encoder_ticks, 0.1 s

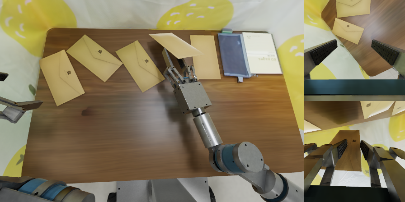R joints 114 -91 -144 -78 -56 40 -87, 562 2 103, 96 25 -12, -21 93 29, 38. L joints 45 108 -90 -114 24 139 53, 416 400 174, 32 -1 -95, -64 -74 -21, 93. Camera 283 108 529, 25 -7 -96, -6 -100 6
3348,1016,409,1159,1415,2498,1058,38,2561,3273,1020,750,2319,3631,2654,93

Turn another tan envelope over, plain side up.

3360,1018,394,1178,1417,2504,980,35,2561,3273,1020,750,2319,3631,2654,93
